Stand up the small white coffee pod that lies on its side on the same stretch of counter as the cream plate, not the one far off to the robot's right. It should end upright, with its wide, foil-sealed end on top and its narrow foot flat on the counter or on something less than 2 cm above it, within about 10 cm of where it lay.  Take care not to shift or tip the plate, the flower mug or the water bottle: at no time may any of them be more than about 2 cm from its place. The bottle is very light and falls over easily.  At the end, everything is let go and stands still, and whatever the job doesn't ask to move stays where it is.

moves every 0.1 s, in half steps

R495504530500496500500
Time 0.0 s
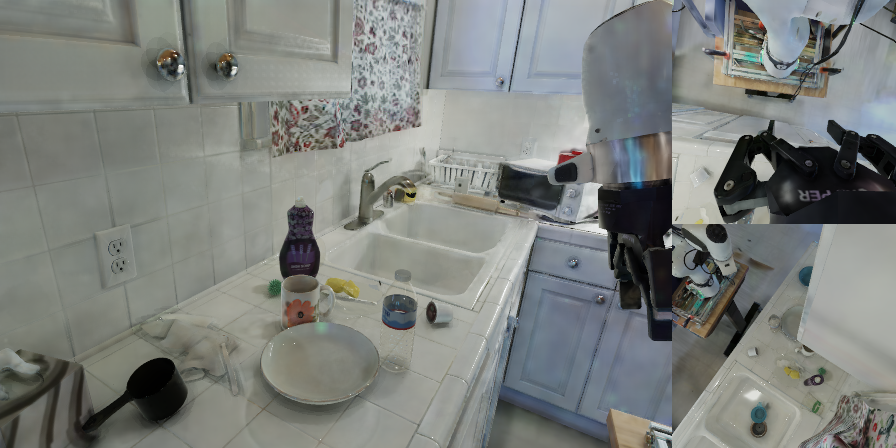C520 R594567348518596479467485407088e688494311

R491508560500492500500
R491508560500492500500
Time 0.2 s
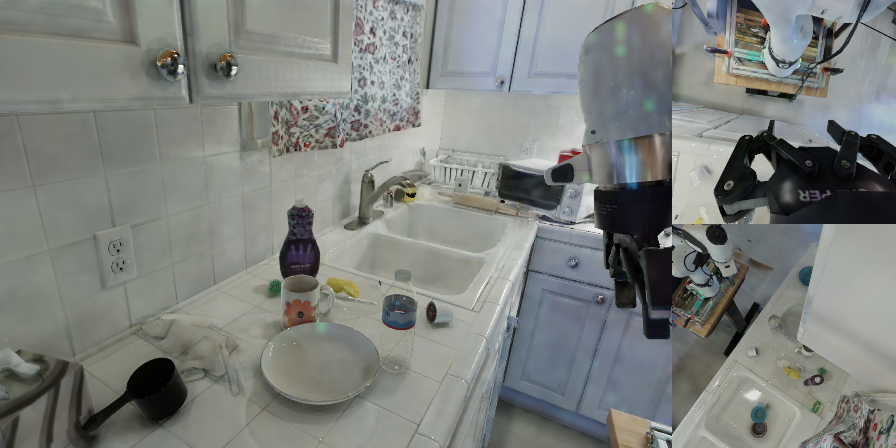C520 R594568350518596479469485406088e687493312

R487508578500490498500
R482508590502490496500
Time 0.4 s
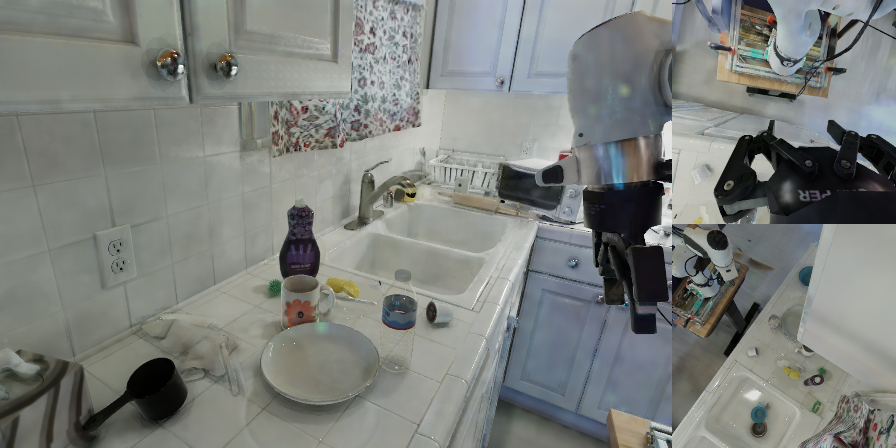C520 R593569353518596479470485406088e685492313

R478510602502488496500
R476512610502488496500
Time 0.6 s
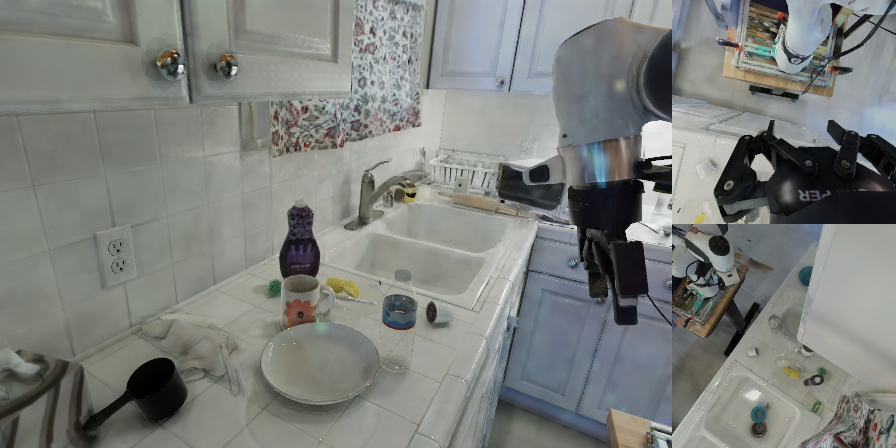C520 R592570361519596480473485405088e681489316

R474514614500486496500
R472516615500486496500
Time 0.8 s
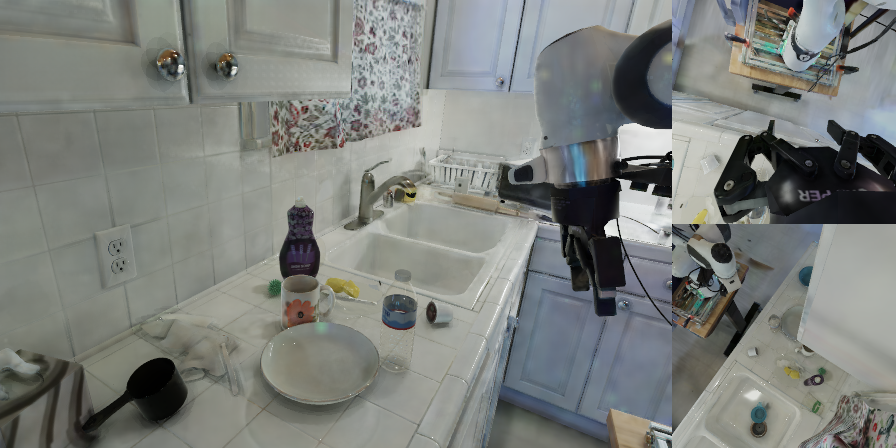C520 R590572368520596480476485404088e676486319

R478510592500490496500
R476512592502490496500
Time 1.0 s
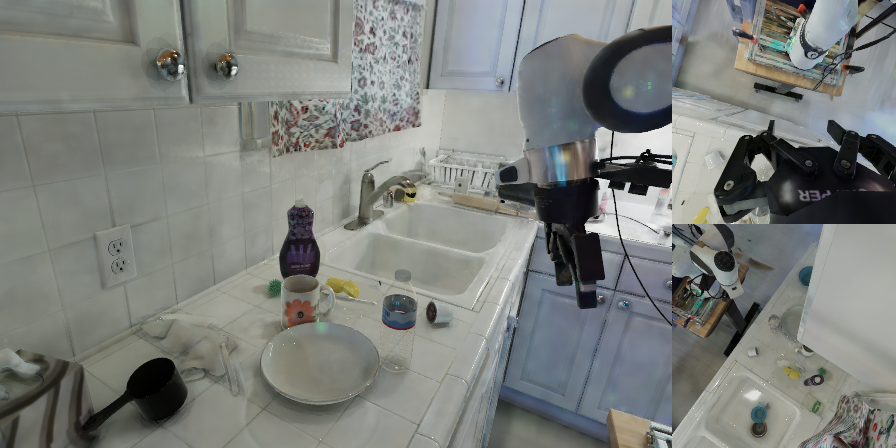C520 R588573374521596480478485404088e671484322

R474514594502488496500
R472516603502486496500
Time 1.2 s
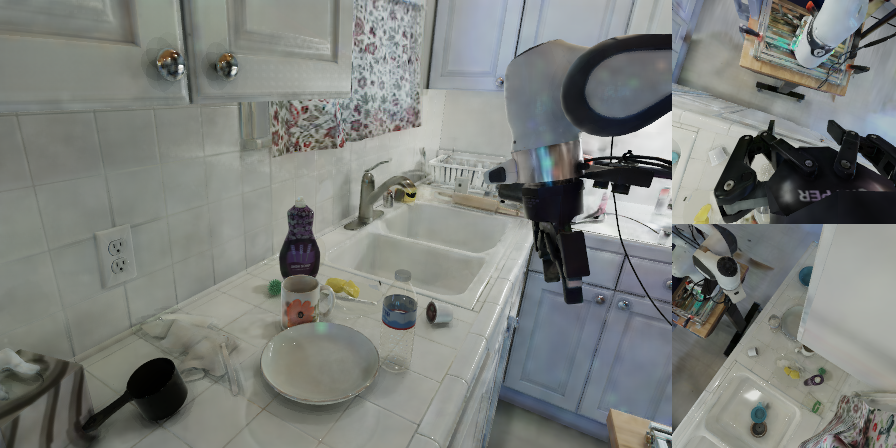C520 R587575379521596481481485403088e666483324

R478512588502490496500
R476516592502490496500
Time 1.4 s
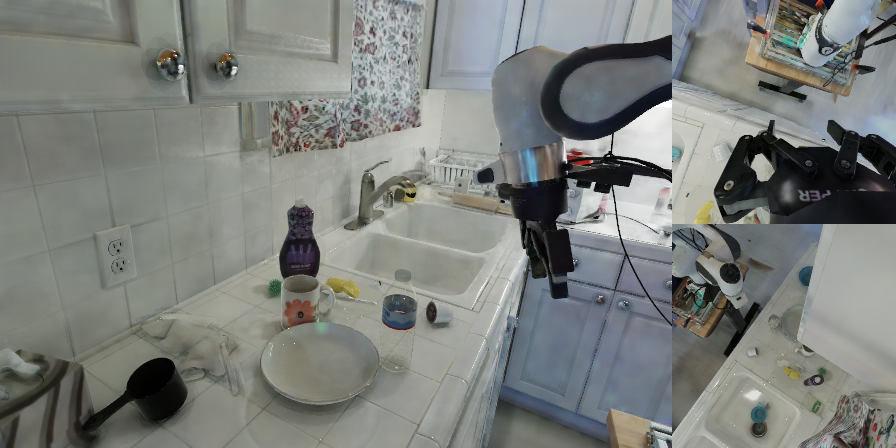C520 R585576383522596481482485403088e663482327

R474518596502488496500
R470522603502486496500
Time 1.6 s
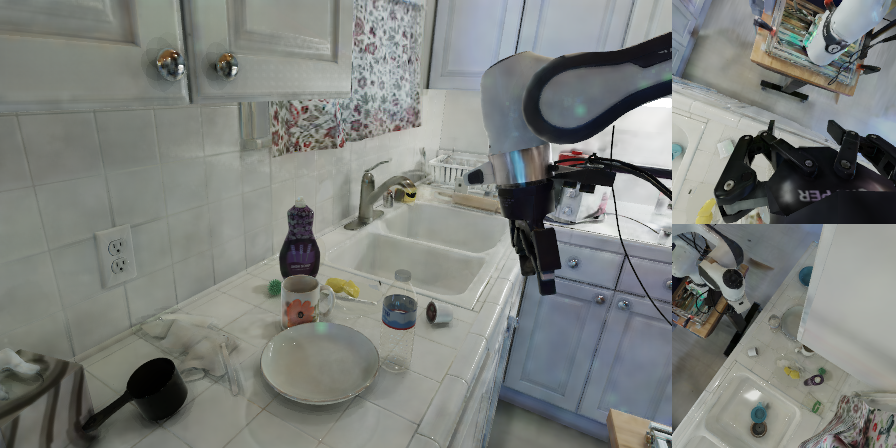C520 R583578390523596482485485402088e657481330

R476516588502488496500
R474520590502488496500
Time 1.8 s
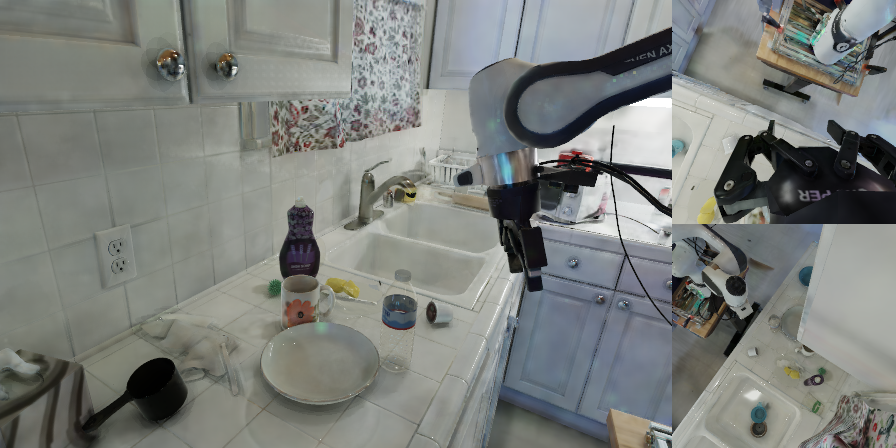C520 R581579395524595482488485402088e652480333

R472522593502488496500
R468524603502486496500
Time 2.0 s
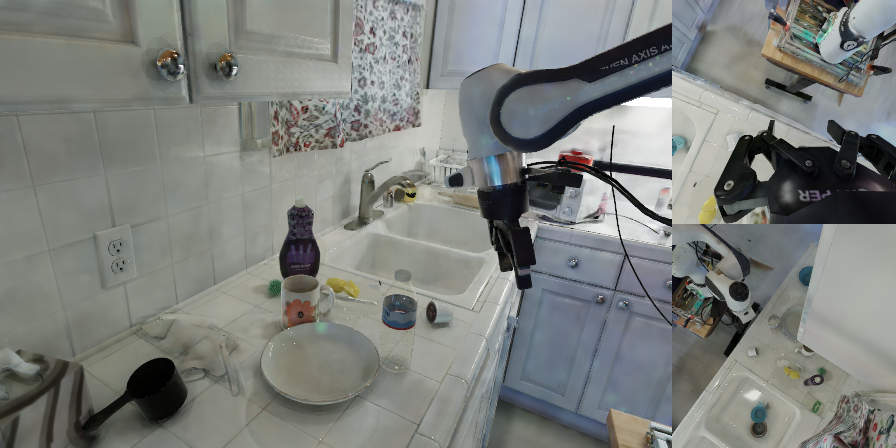C520 R579581400525595483490485402088e647480335

R474518588502488496500
R472522589502488494500
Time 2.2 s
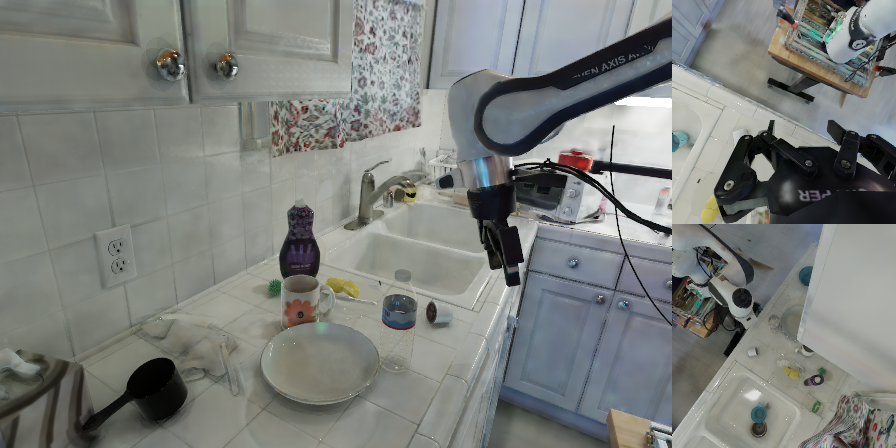C520 R578583406526595484493485401088e642481338

R468526591502488496500
R462528599502486496500
